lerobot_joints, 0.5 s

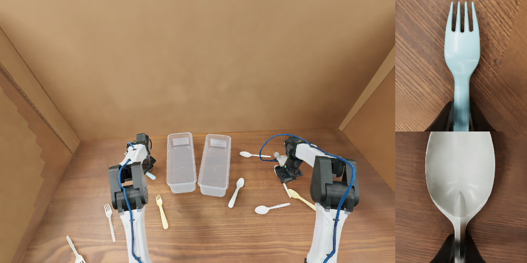R joints -9 128 92 -54 0 -18, 411 -325 13, 0 0 -100, 13 -99 0, 8. L joints 7 140 111 -48 -12 -42, 507 357 14, 18 23 -96, 79 -61 0, 12. Camera -53 73 843, 71 0 -71, -3 -100 -4
{"right_j1.pos": -9.3, "right_j2.pos": 127.7, "right_j3.pos": 92.4, "right_j4.pos": -53.9, "right_j5.pos": -0.1, "right_j6.pos": -17.8, "right_grip.pos": 8, "left_j1.pos": 6.6, "left_j2.pos": 139.9, "left_j3.pos": 111.2, "left_j4.pos": -48.5, "left_j5.pos": -11.7, "left_j6.pos": -42.3, "left_grip.pos": 13}

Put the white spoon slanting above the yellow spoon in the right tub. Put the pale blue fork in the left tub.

{"right_j1.pos": -2.7, "right_j2.pos": 120.7, "right_j3.pos": 103.6, "right_j4.pos": -69.6, "right_j5.pos": 0.2, "right_j6.pos": -8.0, "right_grip.pos": 0, "left_j1.pos": 4.3, "left_j2.pos": 132.1, "left_j3.pos": 116.0, "left_j4.pos": -60.0, "left_j5.pos": -11.3, "left_j6.pos": -40.4, "left_grip.pos": 0}
